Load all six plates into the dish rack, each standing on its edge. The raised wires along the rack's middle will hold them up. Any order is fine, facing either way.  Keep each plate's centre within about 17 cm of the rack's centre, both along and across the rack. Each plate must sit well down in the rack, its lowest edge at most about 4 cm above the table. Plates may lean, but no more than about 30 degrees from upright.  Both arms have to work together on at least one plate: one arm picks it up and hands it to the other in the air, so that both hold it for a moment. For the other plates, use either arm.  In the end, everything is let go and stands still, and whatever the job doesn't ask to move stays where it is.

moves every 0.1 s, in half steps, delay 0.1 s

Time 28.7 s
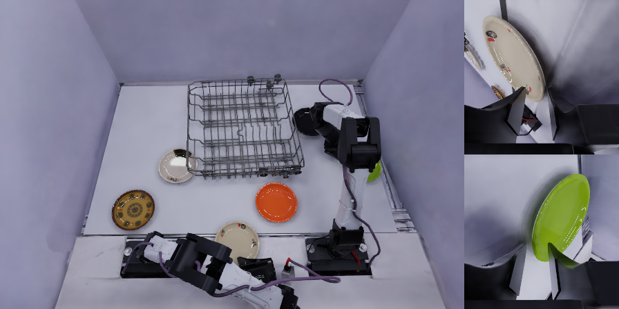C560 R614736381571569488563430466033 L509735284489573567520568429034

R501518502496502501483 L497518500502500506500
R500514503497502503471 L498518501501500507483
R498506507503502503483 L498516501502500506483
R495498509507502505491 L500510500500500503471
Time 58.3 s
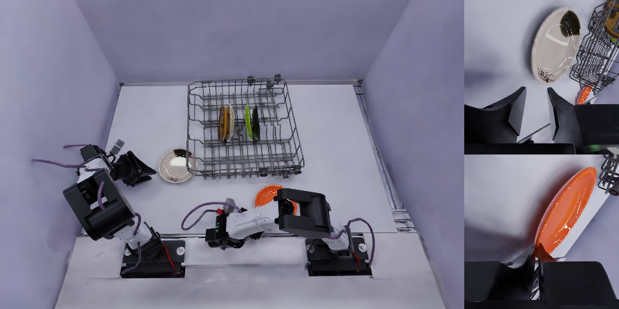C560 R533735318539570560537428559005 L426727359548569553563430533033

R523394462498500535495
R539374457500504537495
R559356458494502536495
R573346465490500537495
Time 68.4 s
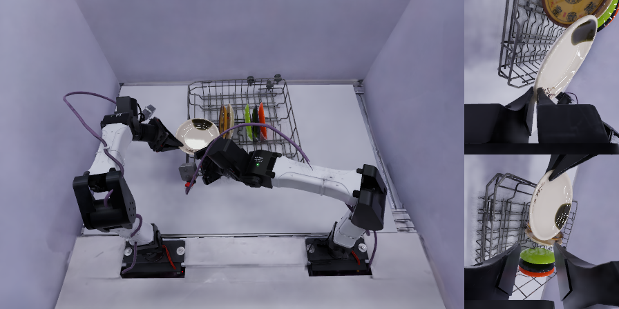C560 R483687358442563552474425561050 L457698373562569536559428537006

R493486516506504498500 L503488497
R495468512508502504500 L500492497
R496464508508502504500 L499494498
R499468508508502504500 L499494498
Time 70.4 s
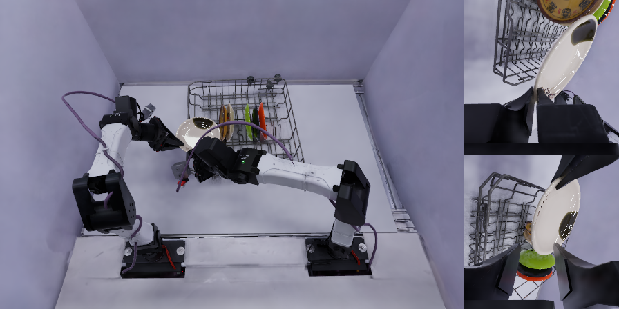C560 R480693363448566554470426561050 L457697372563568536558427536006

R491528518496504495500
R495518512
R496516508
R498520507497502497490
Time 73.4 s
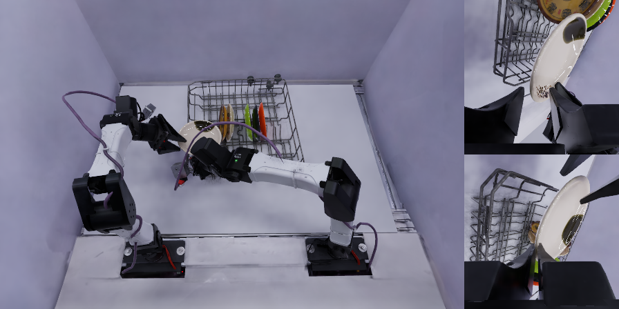C560 R480699365451569554468429562005 L457697373563568536558427536040

R494484502 L491488492504496499500
R494482502 L484482490507494499500
R500480500500500506496 L475470477511490501500
R506478498500500506496 L470464465513490503500
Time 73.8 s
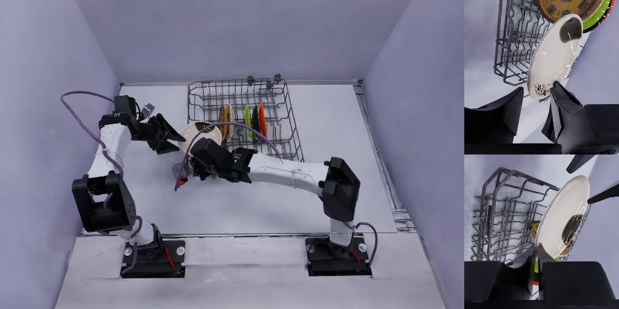C560 R480699365452569554468429562005 L455695373562568540558426536040

R524468498493504511496 L464460444507496499540
R541460499487508516496 L460464427499502498540
R566444510478516526496 L449462420491506495529
R579428523470524536496 L444448424491508495500
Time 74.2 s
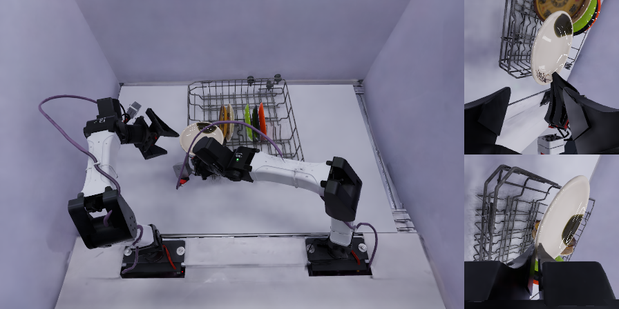C560 R484698365451570552472431567005 L447688367559567546557426534080

R588416536465530548496 L450442440495508494500
R588416543460534552496 L459456451495506494500
R587422542460534555496 L473478465492504491500
R583426540461534556496 L482488476494502492500
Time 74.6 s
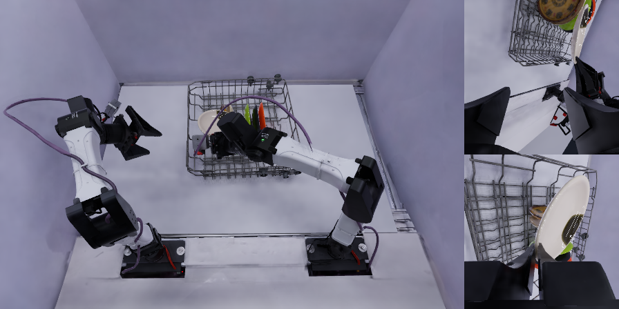C560 R499688375447568552500440580005 L437679363557566548558426533080

R582424538465532561496 L494494484494502492500
R582418538469532563496 L503496487496502493500
R593418542473532564496 L508498488495504491500
R601424546476532565496 L508500488495502491500
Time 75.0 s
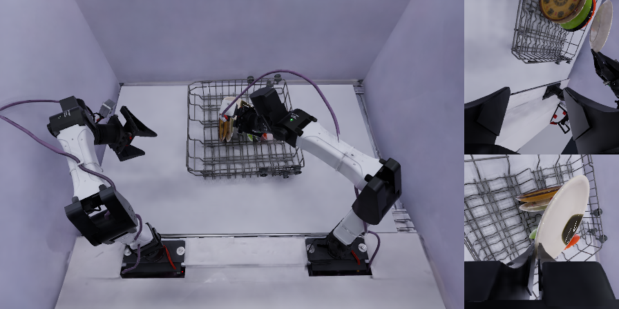C560 R515681386443562554533457584005 L436678362557566548558426533080

R609434549476530565496 L507500489495502491500
R612440552480530566496 L505500491494502492500
R601442551485528570496 L506500492495502494500
R590442548489526571496 L505500493496500495500
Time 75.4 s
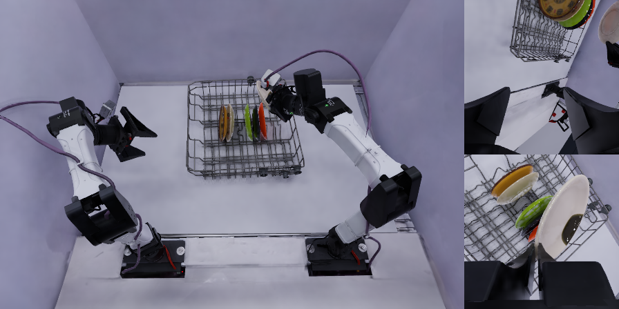C560 R538676397442554561562480576005 L436678361559566547557425534080

R552446540492522575496 L503500497
R524448538495516578496 L502498499
R484466524492510577496
R459478516491502576496
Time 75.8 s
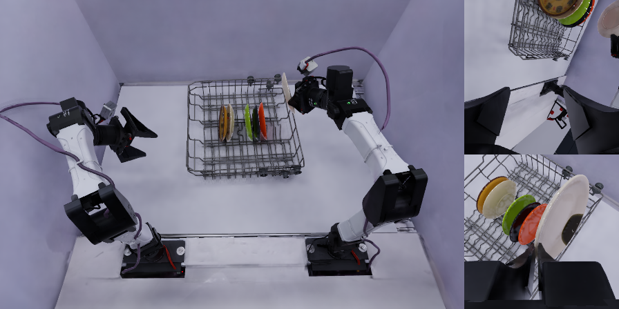C560 R549677404439541568577509564005 L437678361560565546556425534080

R443504506486498564496
R442526502481494555496
R453550500480494535496
R466566497480494520496
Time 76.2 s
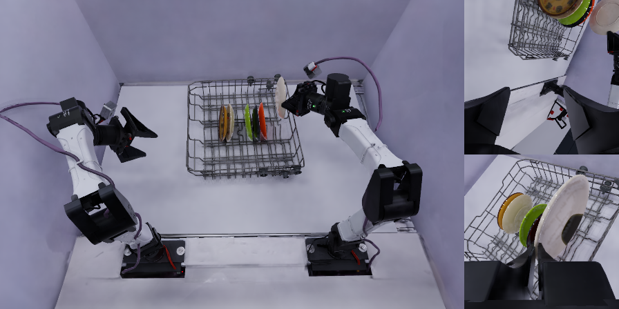C560 R544683404432533565573536558005 L437678361560565546556425534080

R476550494488492510496
R479530494495492507496
R479506494502490506496
R479494497505490506496
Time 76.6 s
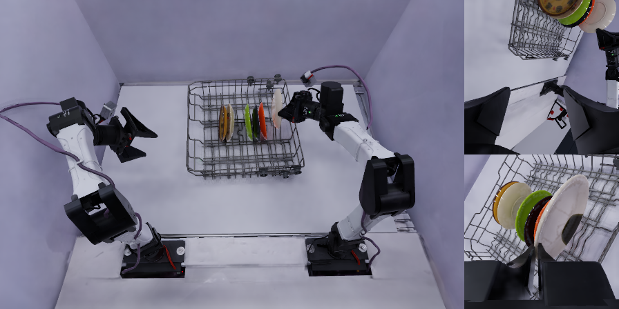C560 R543692403432538563573543553005 L437678361560565546556425534080

R481490495507490505496
R481492495504490505496
R481492495504490505496
R481492495504490505496
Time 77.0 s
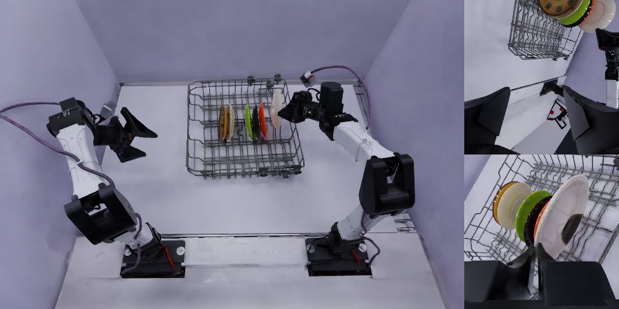C560 R543692403431537563572543554005 L437678361560565546556424534080

R483492496505492503496
R486490496505494503496
R492492499
R497498500
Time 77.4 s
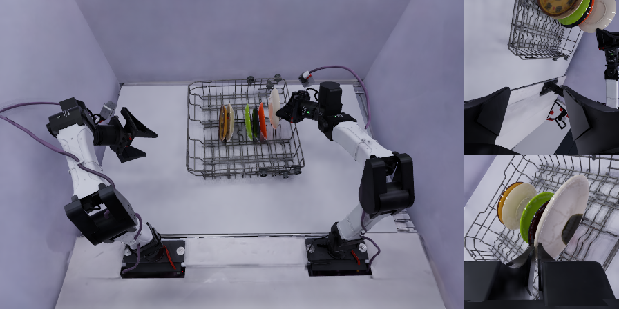C560 R541691403428534561570543558005 L437678361560565546556424534080

hold
hold
R502504499
hold
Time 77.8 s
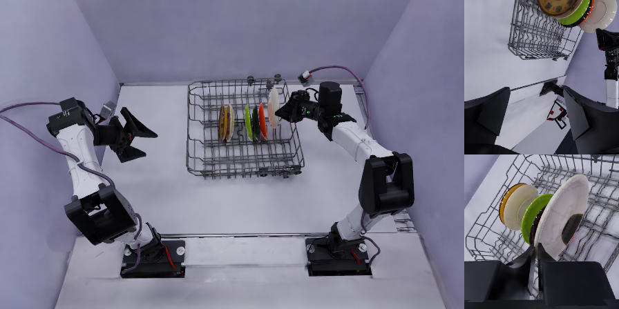C560 R540691403428534561569543558005 L437678361560565546556424534080

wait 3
R501514502496502498496
R500530503490500498496
R501546504487502497496
R502558506485502497496
R504560505483502496496
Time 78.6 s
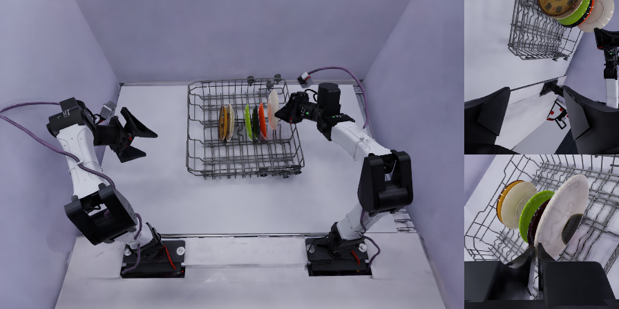C560 R540696403428537559570545556005 L437678361560565546556424534080

R505556506485502497496
R506550508486502496496
R508548506487502497496
R508538506490502498496
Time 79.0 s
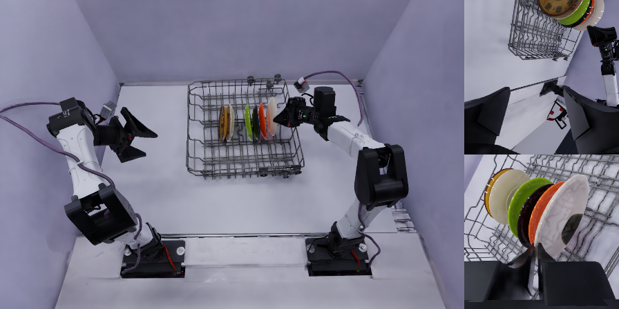C560 R540703404429542557570548553005 L437678361560565546556424534080

R508530504492502496496
R508522504493502498496
R507518502
R507516502
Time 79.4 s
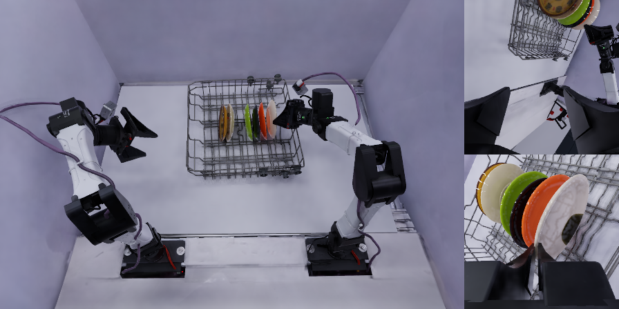C560 R540706404429543556571549552005 L437678361560565546556424534080

R507516502
R507516502
R507516502
R507516499494502500524
R507514499494502500524
R506508495496502498521
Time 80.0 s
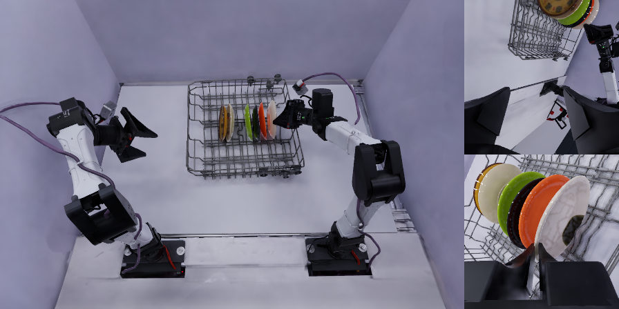C560 R541707405430544556571549551026 L437678361560565546556424534080

R506498492
R513490487
R520484480500504500500
R531478469503506500500
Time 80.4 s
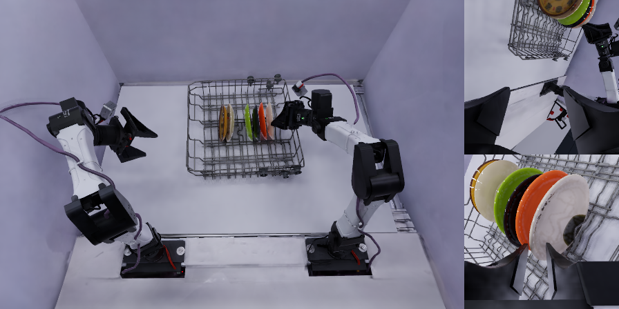C560 R541709404430545555571550550028 L437678361560565546556424534080

R542466460504508499500
R547446450506504500540
R547434447508498501540
R561432436504494502540
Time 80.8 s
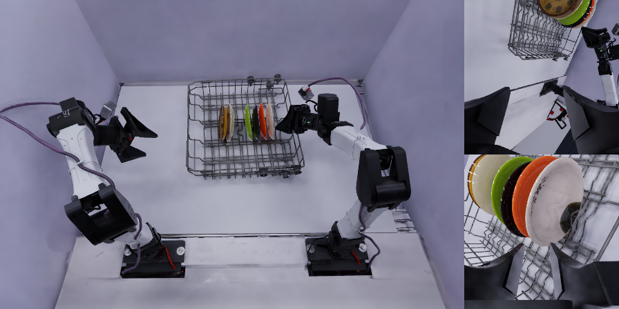C560 R547705399432545558573550547066 L437678361560565546556424534080

R573438423498490501514
R583440422497492500509
R582440423499492498500
R567440436503494500500
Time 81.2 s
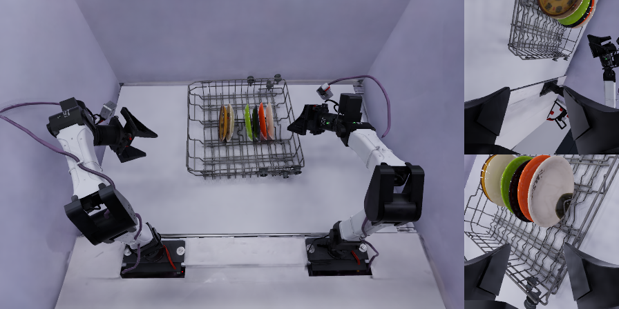C560 R561698391432545558573551545079 L437678361560565546556424534080

R554438449506494500500
R538440468510496499500
R529444481512496498500
R513456487512496498500
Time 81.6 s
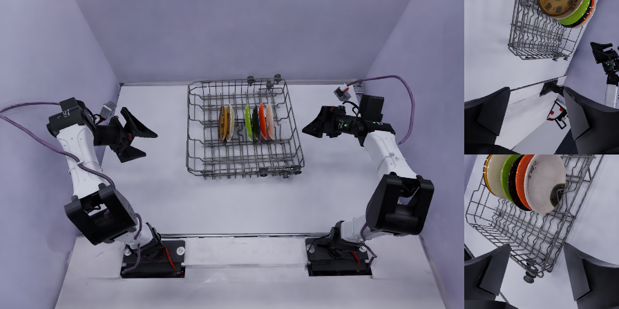C560 R570693387433545559573552544079 L437678361560565546556424534080

R504462489512496498500
R499466490510496499500
R498466491510496499500
R498468491510496499500
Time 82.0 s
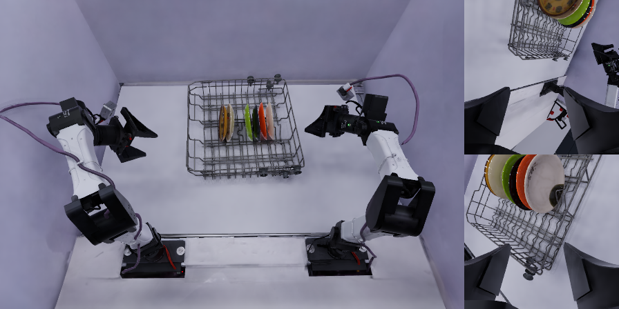C560 R570692386433545559573551545079 L437678361560565546556424534080

R498468491510496499500
R499470493509498498500
R500478497507498499500
R500490500
